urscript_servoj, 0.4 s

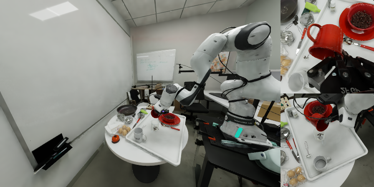R joints 51 20 -31 -134 -49 149 -43, 528 109 199, 31 -45 -84, -92 -37 -14, 10. Camera 356 768 585, 48 -84 -26, -87 -49 -3
servoj([0.8823, 0.3428, -0.5393, -2.3310, -0.8613, 2.6070, -0.7584])
rq_move(225)

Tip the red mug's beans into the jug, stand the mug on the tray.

servoj([0.6939, 0.2255, -0.3706, -2.5043, -0.4700, 2.9054, -1.0061])
rq_move(255)
